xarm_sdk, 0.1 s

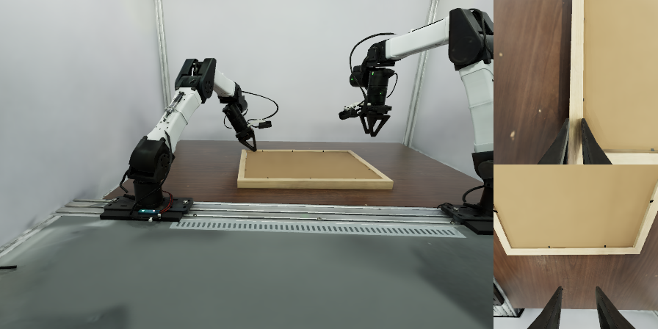R 337 -234 133, 0 0 -100, 100 4 0, 44. L 472 164 35, 0 -51 -86, -100 -5 3, 18. Camera -560 130 303, 95 6 -31, 6 -100 0
right.set_servo_cartesian([336.6, -234.1, 133.5, 179.8, -0.1, 92.3])
right.set_gripper_position(396)
left.set_servo_cartesian([472.4, 164.5, 34.6, 178.2, -30.5, -86.4])
left.set_gripper_position(159)

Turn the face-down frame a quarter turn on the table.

right.set_servo_cartesian([336.3, -234.3, 133.3, 179.8, -0.2, 92.1])
right.set_gripper_position(391)
left.set_servo_cartesian([466.4, 172.3, 47.1, 179.1, -29.6, -84.3])
left.set_gripper_position(43)
